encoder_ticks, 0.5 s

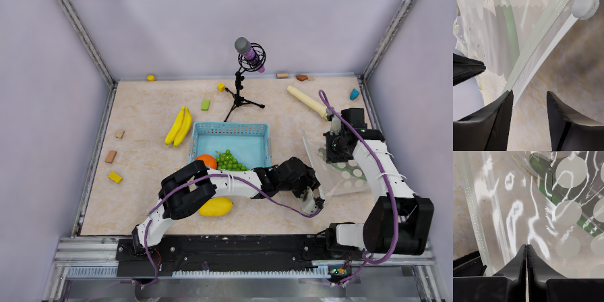R joints -3 75 56 -46 -3 -5, 277 -315 111, 41 4 -91, 5 -100 -2, 0. L joints -69 124 83 9 6 76, 231 -248 78, 19 -82 -54, -43 42 -80, 38. Camera -159 13 964, 48 3 -87, 0 -100 -3
2009,2905,2685,1527,2016,1987,0,1259,3464,2994,2151,2121,2912,38

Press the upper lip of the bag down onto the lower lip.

2013,2933,2595,1652,2039,2008,0,1231,3459,3093,2011,2096,2395,32
